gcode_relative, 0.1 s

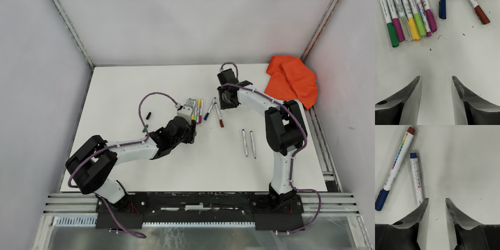R 435 -138 57, 50 3 -86, 11 -99 3, 21. L 292 28 77, 72 -42 -56, -40 -90 16, 34. Camera -165 10 949, 49 3 -87, 1 -100 -3

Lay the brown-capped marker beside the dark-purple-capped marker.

T1 G91 G1 X1.5 Y1.6 Z-2.8 A-0.2 B0.2 C0.3 S21.6
T2 G91 G1 X-2.5 Y-4.1 Z-1.2 A-0.1 B0.2 C0.1 S34.4
